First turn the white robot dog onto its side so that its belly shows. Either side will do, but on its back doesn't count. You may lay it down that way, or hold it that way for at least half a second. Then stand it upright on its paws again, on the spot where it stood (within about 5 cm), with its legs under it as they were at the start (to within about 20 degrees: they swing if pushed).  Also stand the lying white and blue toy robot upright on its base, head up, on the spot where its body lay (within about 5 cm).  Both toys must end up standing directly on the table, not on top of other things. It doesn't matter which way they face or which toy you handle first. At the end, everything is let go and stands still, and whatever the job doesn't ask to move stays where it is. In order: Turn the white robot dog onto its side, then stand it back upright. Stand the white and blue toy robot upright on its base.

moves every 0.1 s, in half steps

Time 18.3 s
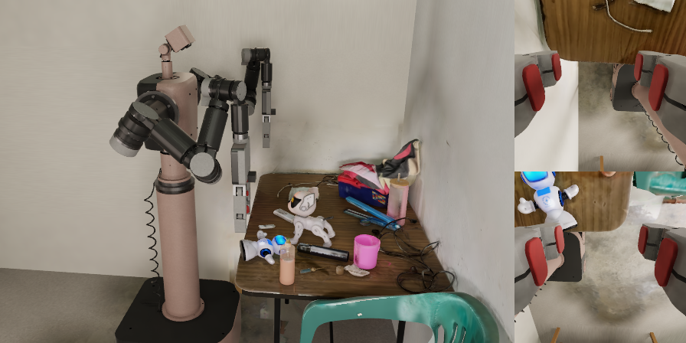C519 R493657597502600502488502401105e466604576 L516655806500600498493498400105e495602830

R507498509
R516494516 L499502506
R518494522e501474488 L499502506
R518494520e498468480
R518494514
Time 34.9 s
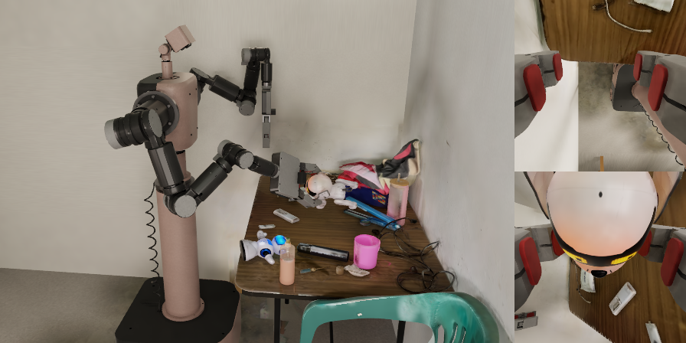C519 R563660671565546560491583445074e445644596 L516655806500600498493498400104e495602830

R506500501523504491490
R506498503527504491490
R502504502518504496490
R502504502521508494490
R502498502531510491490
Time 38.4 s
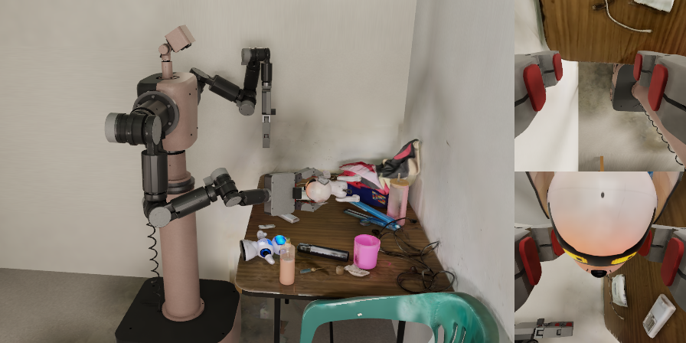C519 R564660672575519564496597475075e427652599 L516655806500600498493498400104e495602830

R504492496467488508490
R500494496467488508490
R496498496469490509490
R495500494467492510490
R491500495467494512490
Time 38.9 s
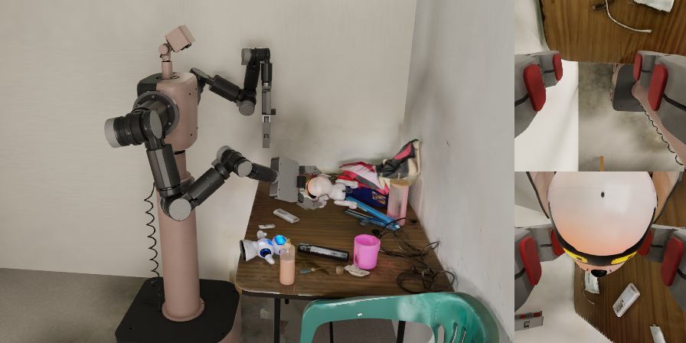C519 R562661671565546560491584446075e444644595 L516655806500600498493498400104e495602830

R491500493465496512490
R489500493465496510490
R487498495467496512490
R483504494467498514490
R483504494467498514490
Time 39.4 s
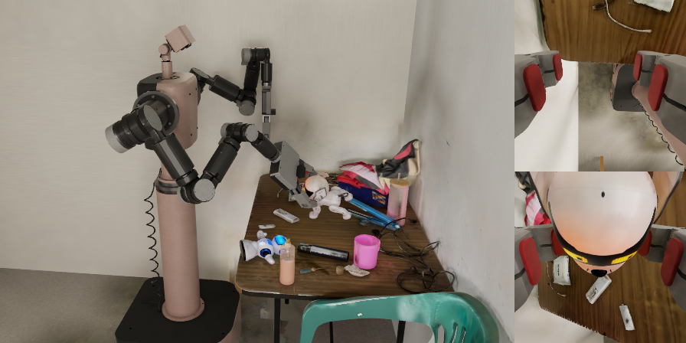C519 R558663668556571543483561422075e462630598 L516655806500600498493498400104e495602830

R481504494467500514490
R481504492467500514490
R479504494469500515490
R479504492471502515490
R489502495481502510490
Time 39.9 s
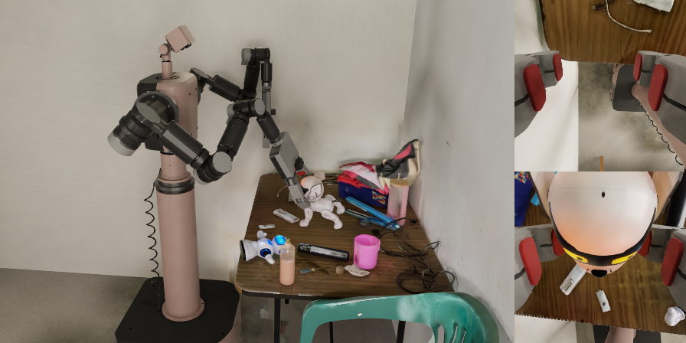C519 R552665666545587521476534409075e474613610 L516655806500600498493498400105e495602830

R488504497483502510490
R479508492477502515490e514452559
R485506494483502512490e509464549
R488506499485502510490
R483514496479502510490
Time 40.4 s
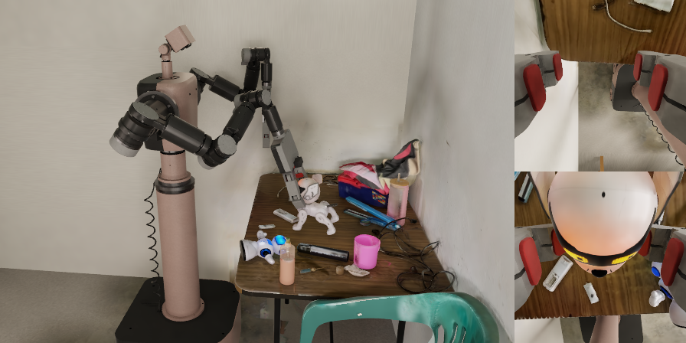C519 R548668664535594504471515405075e477603621 L516655806500600498493498400105e495602830

R483516494479502512490
R490508499489502507490
R498508500
R500516498
R500518498
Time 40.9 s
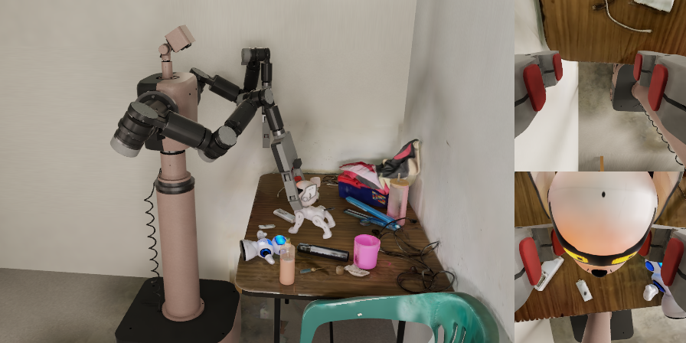C519 R546671664531595497471507405075e477599627 L516655806500600498493498400105e495602830

R498518498498500502490
R498516498
R500514498
R500512500
R498510500
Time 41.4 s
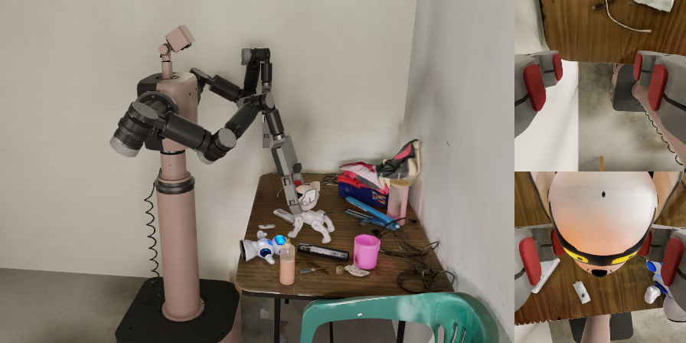C519 R546675664530595497470506405075e477601627 L516655806500600498493498400105e495602830

R498510498498500500490
R500510498
R500508500
R500508500
R500508498
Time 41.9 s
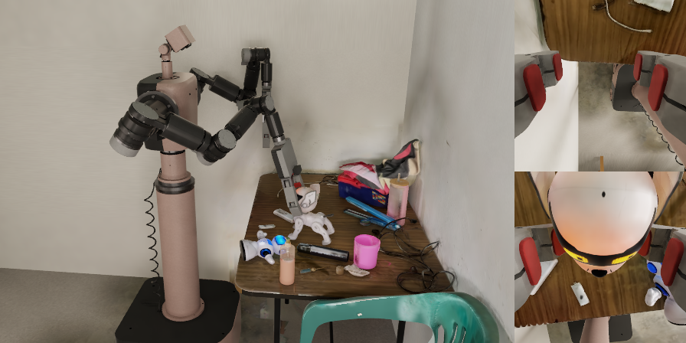C519 R546677664530595496471505405075e477602627 L516655806500600498493498400105e495602830

R500506498
R500504500
R500506498498502502490
R500506500
R498504500
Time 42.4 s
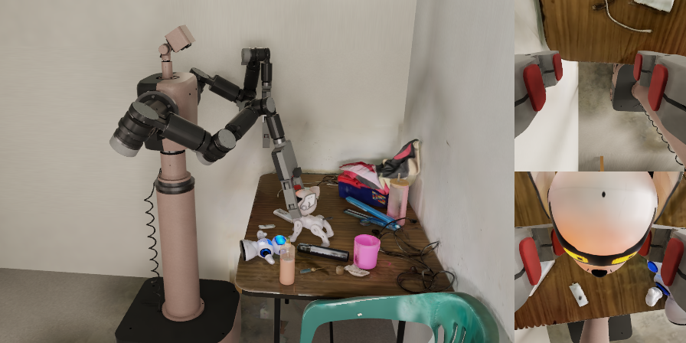C519 R545679664529596495470504405075e476602628 L516655806500600498493498400105e495602830

R500504500
R500504500
R500504498
R500504500
R500506500
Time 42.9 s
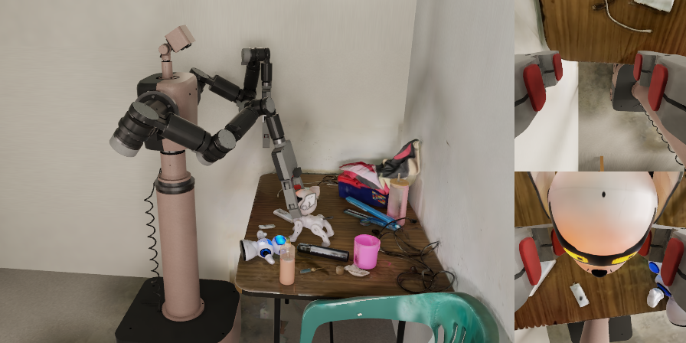C519 R546679664530595495470504405075e476602628 L516655806500600498493498400105e495602830

R500506498
R498504498
Re497506508
Re497504508
hold
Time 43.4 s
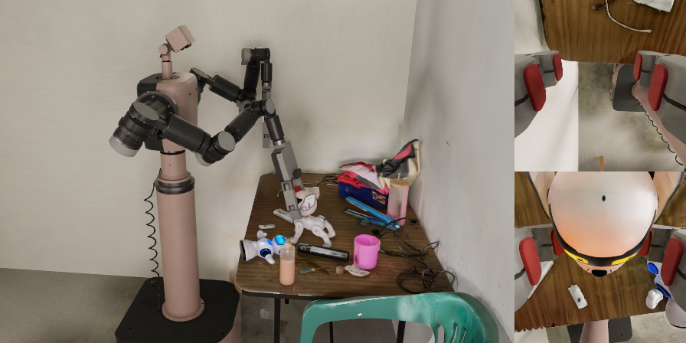C519 R545680663529595494470504405075e476603629 L516655806500600498493498400105e495602830

hold
hold
hold
R500500500498500500539
R500500500498500500539
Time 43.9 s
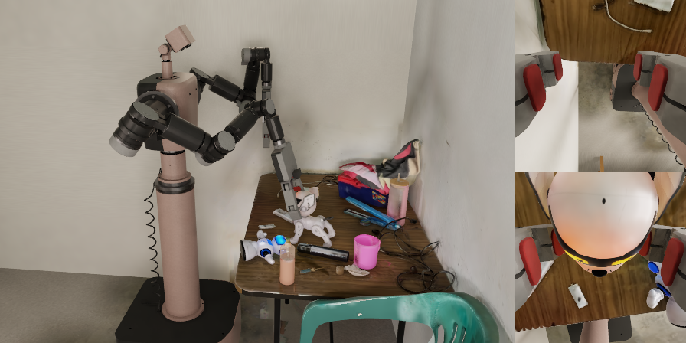C519 R545680663529596494470503405090e476603629 L516655806500600498493498400105e495602830

R500500502500500500539
hold
hold
hold
R496488500
R494478501
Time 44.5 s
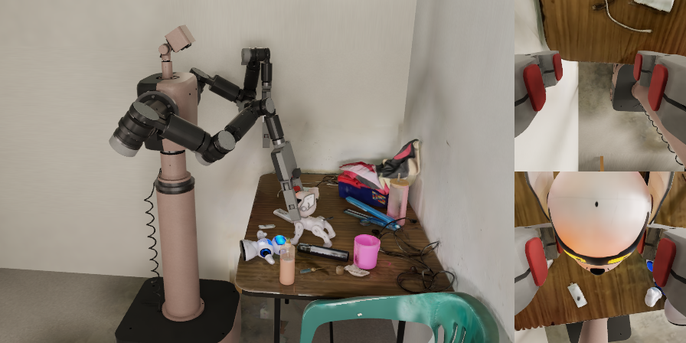C519 R545679663529595494470503405106e476603629 L516655806500600498493498400105e495602830

R494474503
R492472503
R492474503
R492474503
R492474503
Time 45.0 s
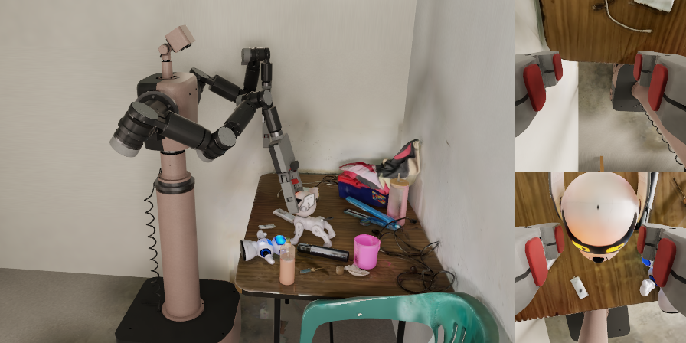C519 R543672664529595494470503405106e476600630 L516655806500600498493498400105e495602830

R494480503
R494480503
R492476503
R492474503
R492474503e505478493
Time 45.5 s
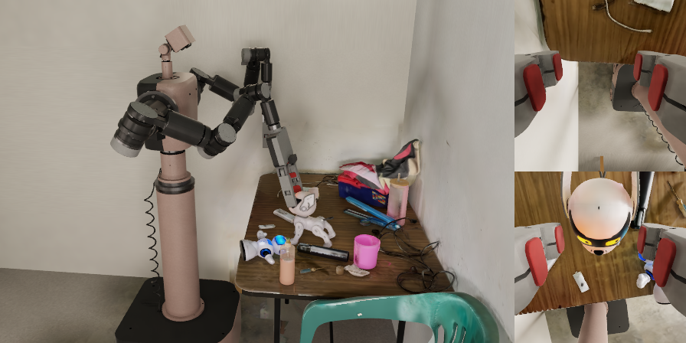C519 R540666665529596494470503405106e477597630 L516655806500600498493498400105e495602830

R492472503e505476491
R492472501
R492474501
R494482503
R494482499504496502500
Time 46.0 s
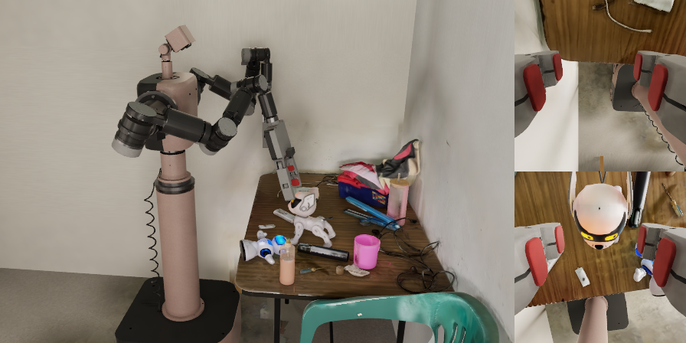C519 R538659665529596495471504404106e477592629 L516655806500600498493498400105e495602830

R489480491506494501500
R489478487506496501500
R487478489506496503500e507484469
R487478489506496503500e508480465
R493484491
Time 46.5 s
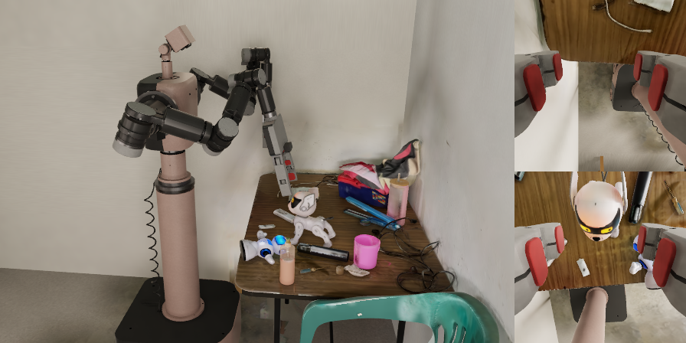C519 R535654663527596501475508404106e479591622 L516655806500600498493498400105e495602830

R495498487506494503500
R492506479511490505500
R491508473511492505500
R491510475511490505500
R494506483508494503500
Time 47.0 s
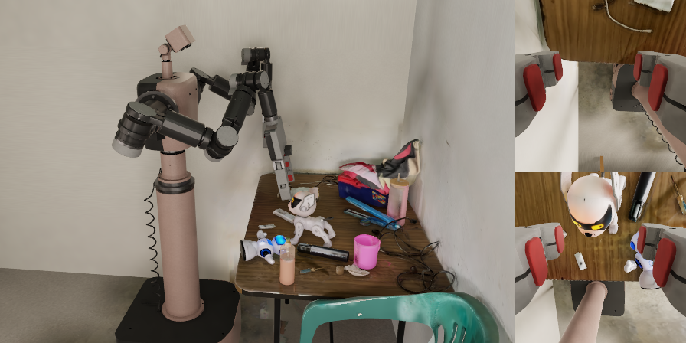C519 R533654657523597512482516403106e479595612 L516655806500600498493498400105e495602830

R494508483506496503500
R492512479506492503500
R491512475508492503500
R489512475508492503500
R489512477506492501500
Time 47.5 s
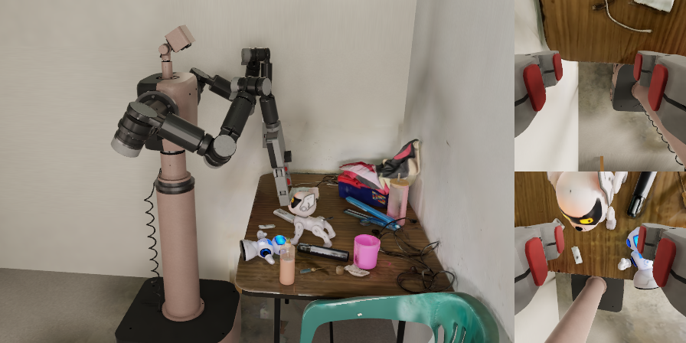C519 R531657652520596520489523403106e478600604 L516655806500600498493498400105e495602830

R492512481506492501500
R492512479504492502500
R490514479502492500500
R490516479502492500500
R489516477502492500500
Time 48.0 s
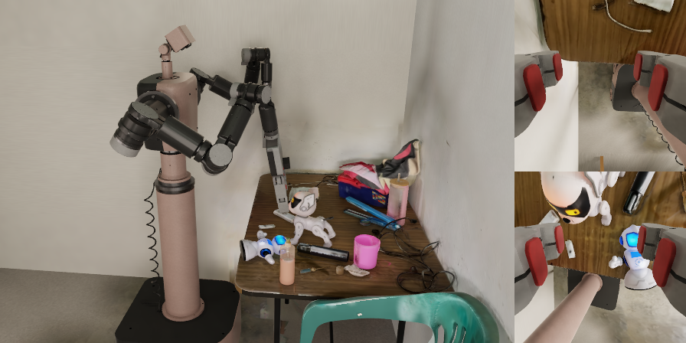C519 R528660646518595525496526403106e475605597 L516655806500600498493498400105e495602830

R492514479502494500500
R492514479502494500500
R489516477502492500500
R492512485502494500500
R495512487498496498500
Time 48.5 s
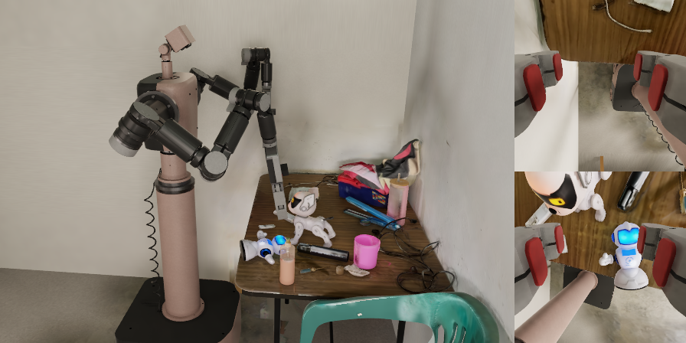C519 R526664641517595527502527404106e472609591 L516655806500600498493498400105e495602830

R492516483496494496500
R490518481496492496500
R490518481496494496500
R490516483496494496500
R492514485496494496500
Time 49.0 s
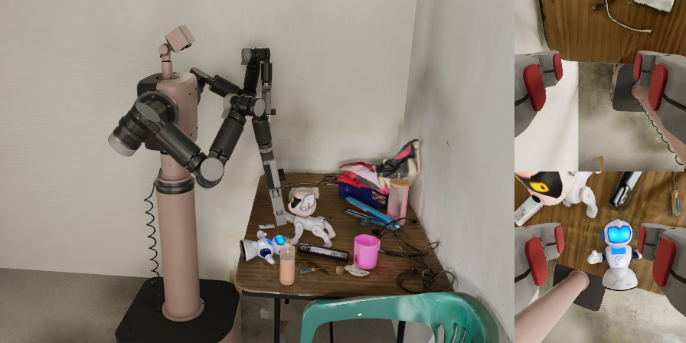C519 R524668636519595525509523403106e470613588 L516655806500600498493498400105e495602830

R495512487496494498500
R493512487496496498500
R495508492
R495510494498498498500
R495510492496496498500
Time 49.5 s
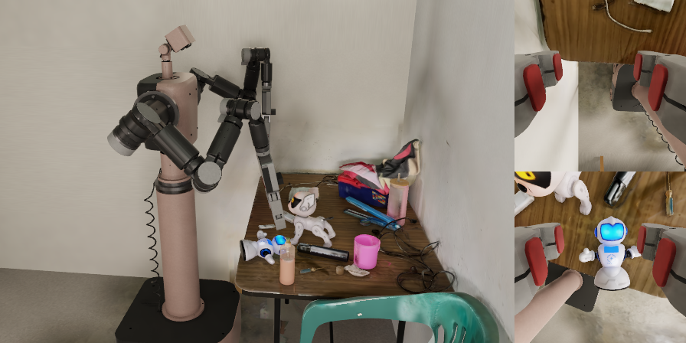C519 R522671633520595522513520403106e468615586 L516655806500600498493498400105e495602830

R495510490496496498500
R497508492496498496500
R497508494496498498500
R496506496496498498500
R497506494
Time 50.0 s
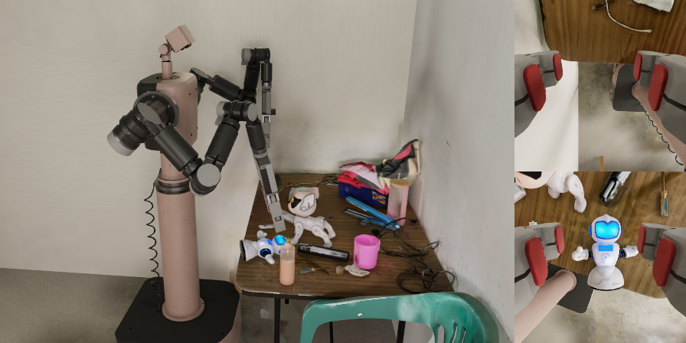C519 R521673631521596519516516402106e467617586 L516655806500600498493498400105e495602830

R498506496498498500500
R498506496
R498504496498498498500
R498504496
R498504498498498498500
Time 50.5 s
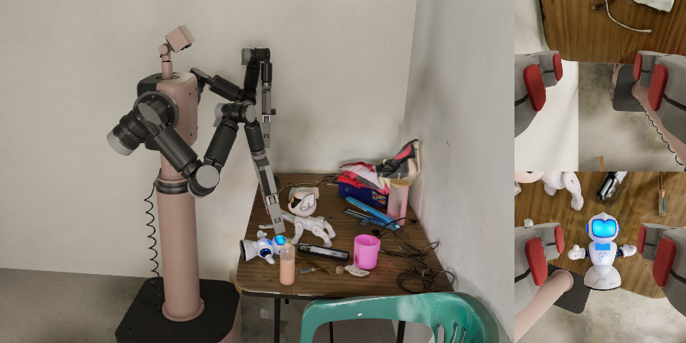C519 R521674630522596517517514402106e466617585 L516655806500600498493498400105e495602830

R498504498
R498504498
R500504496498500500500
R500504496
R498504498498498498500
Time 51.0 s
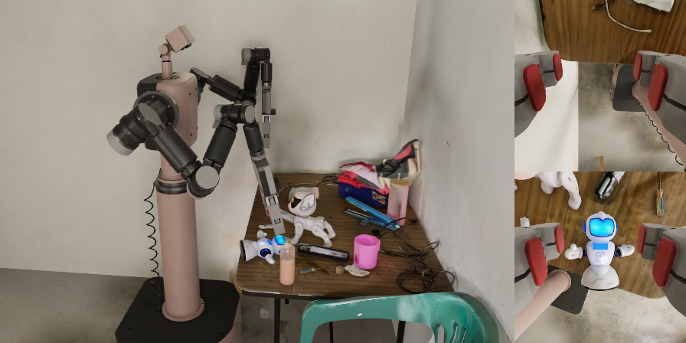C519 R521675629523596516518512402106e466618585 L516655806500600498493498400105e495602830

R498504498
R498504498
R498504496498500500500
R498504498
R500502500
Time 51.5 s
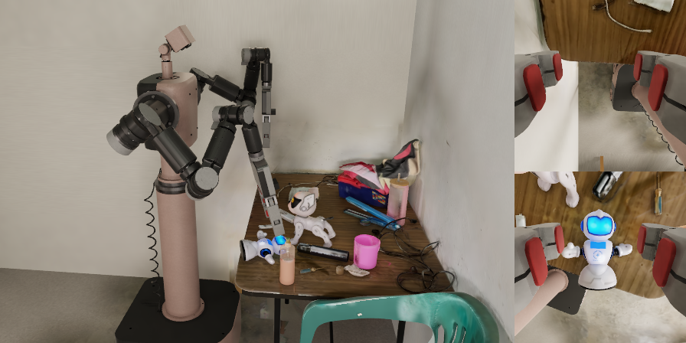C519 R520676629523596515519510402106e465619585 L516655806500600498493498400105e495602830

hold
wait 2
R502512502
R507522505502498500500
R505526506
R504528504504500502500
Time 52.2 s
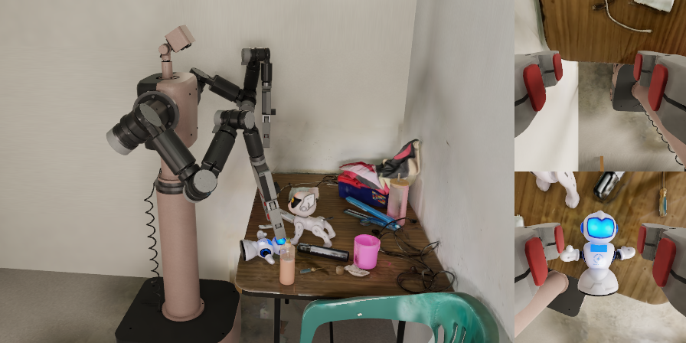C519 R521680630523596516520512403106e464621584 L516655806500600498493498400105e495602830

R506528503
R506526503502500500500
R505524506
R505526506502500502500
R505526506
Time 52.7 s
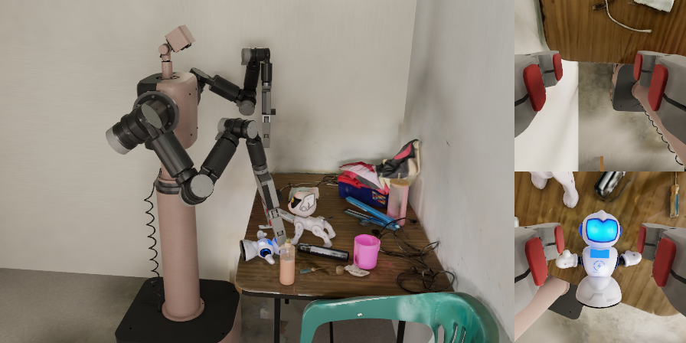C519 R523687631523596518520514403106e461624584 L516655806500600498493498400105e495602830

R504524504
R504524504
R504522504502500500500
R502518504
R502516502
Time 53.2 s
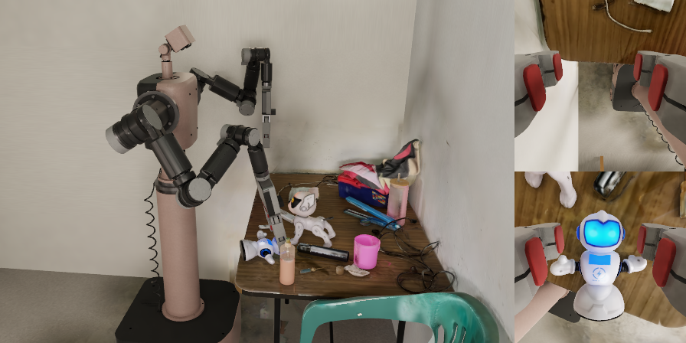C519 R525692632523595520519515403106e459627584 L516655806500600498493498400105e495602830

R502514502
R502514502
R502512502
R502512502
R502510504
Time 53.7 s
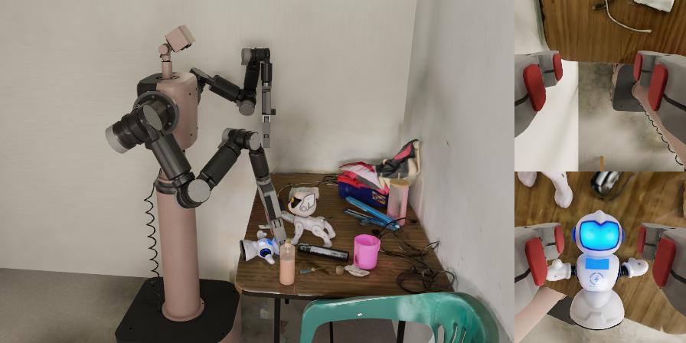C519 R525695632523595519519515403106e459628584 L516655806500600498493498400105e495602830

R500510504
R500508502
R502508502
R502508502
R500506500
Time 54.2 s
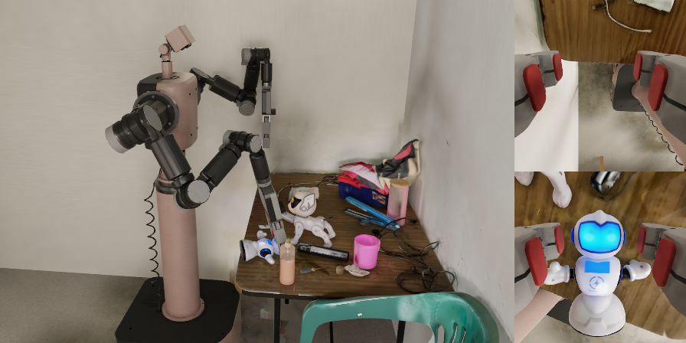C519 R526697633523595519519515403106e458629585 L516655806500600498493498400105e495602830

R500504502
R500506502
R500506500
R502506500
R502504502
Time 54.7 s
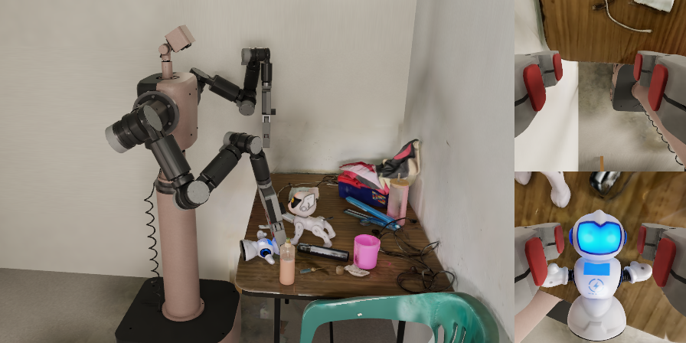C519 R526699633523595519519515403106e458629585 L516655806500600498493498400105e495602830

R500504500
R500504500
R502504502
R500506502
R500506500
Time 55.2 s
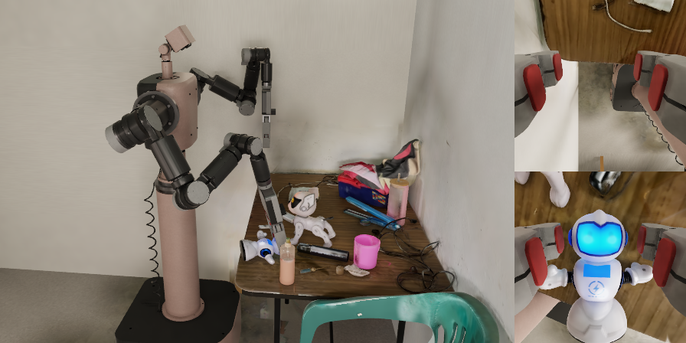C519 R526700633523595519519515403106e458630585 L516655806500600498493498400105e495602830

R500504500
hold
hold
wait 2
R500500500500500500460
R500500502500500500460
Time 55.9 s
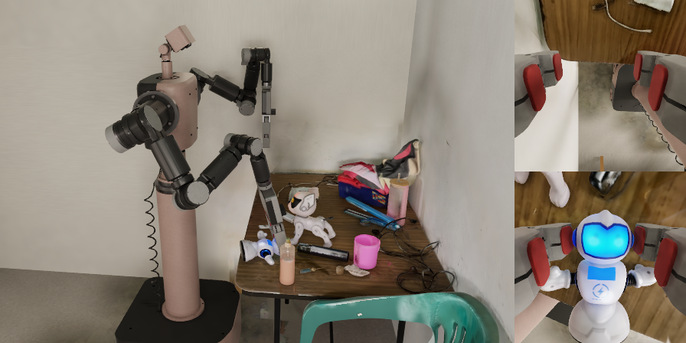C519 R526700633523595519519515403072e458630585 L516655806500600498493498400105e495602830

R500500500500500500460
R500500500500500500460
R500500500500500500460
R500500500500500500460
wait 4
R504488500
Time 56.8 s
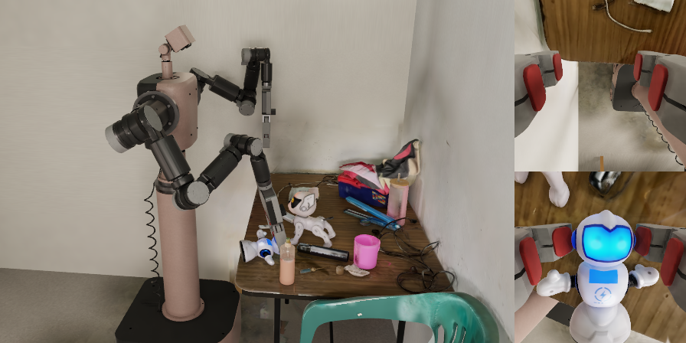C519 R526700633522596519519515403066e458630585 L516655806500600498493498400105e495602830

R508478497500500498490
R511474495500500496490
R510474497500500496490
R510474497498502496490
R510474495
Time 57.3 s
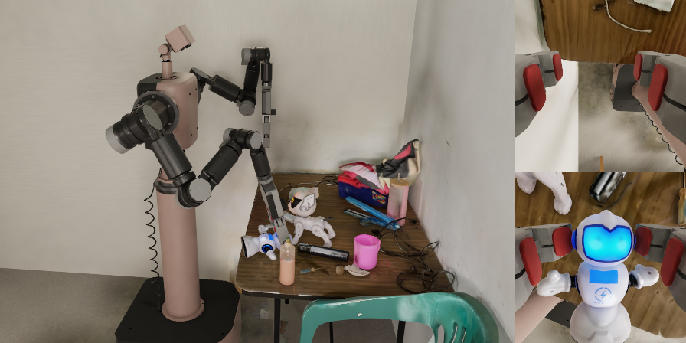C519 R528694632525595518519513403066e460627585 L516655806500600498493498400105e495602830

R512472497500500496490
R510476497
R511480495497502494490
R517482492497502492490
R519480492497502492490
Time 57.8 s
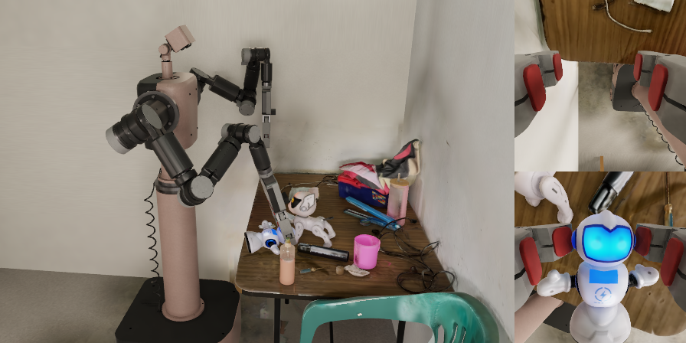C519 R532688631530594516519511402066e461626585 L516655806500600498493498400105e495602830

R519480490497502492490
R519482492497502492490
R519482492497502492490
R517482492497502492490
R517482490497502492490
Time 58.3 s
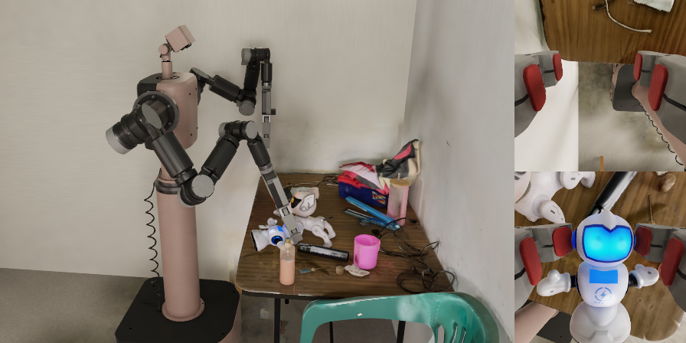C519 R537683629537592513518507402066e462625585 L516655806500600498493498400105e495602830

R519482490497502492490
R521484492497502492490
R521484492497502490490
R521484490497502490490
R519486490497502490490
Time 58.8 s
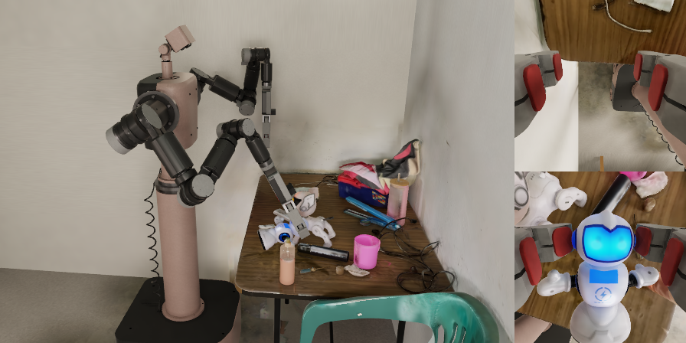C519 R543678626545589510516502401066e462624584 L516655806500600498493498400105e495602830

R521486492497504490490
R519486492497502490490
R511492495499500494490
R511492493499502492490
R519488492497502488490
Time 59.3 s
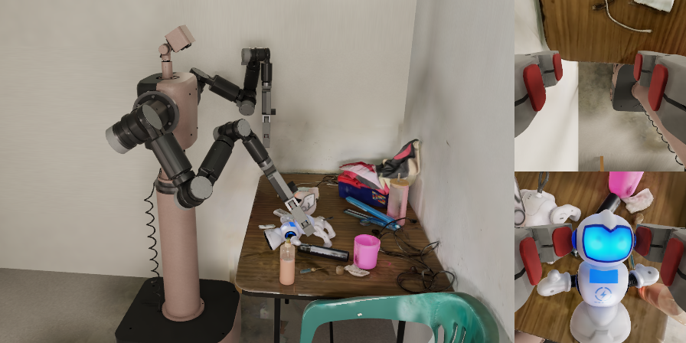C519 R548675624553584507514499401066e460626583 L516655806500600498493498400105e495602830

R521488492497502488490
R521486490497502488490
R519486490495502487490
R513492493497502490490
R513492495497502488490
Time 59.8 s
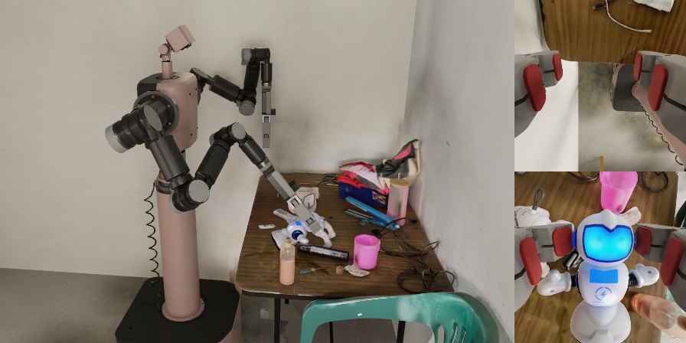C519 R553672621563578503512494401066e457629583 L516655806500600498493498400105e495602830

R517486492496502484490e477532511
R517486494496500482490e473536513
R517486494496502482490
R513484493496502478490
R513480495495500472490
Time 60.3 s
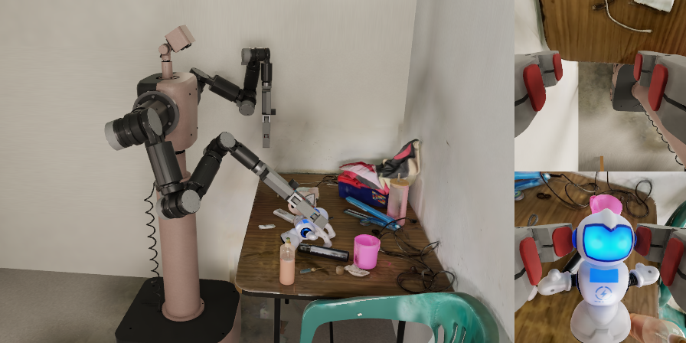C519 R559666619577564499508488401066e449637583 L516655806500600498493498400105e495602830

R508488495496500478490e449544514
R496490498495500476490e428554518
R488482503497498468490
R478492504499498472490
R470502505500498480490e404532504
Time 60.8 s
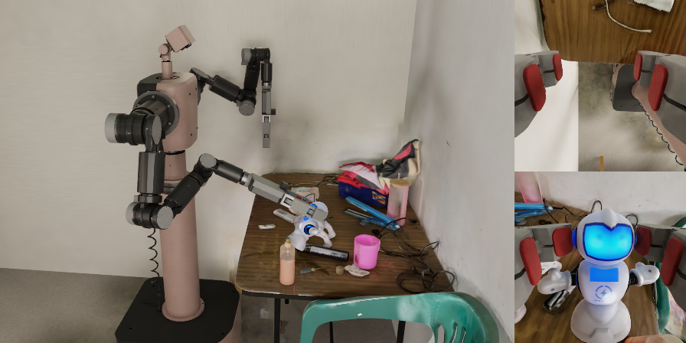C519 R557661620591541498506483402066e428648583 L516655806500600498493498400105e495602830

R470496505498498480490e406524508
R480498502500498486490
R478504502501498492490
R474500505501498490490
R472498505501498488490
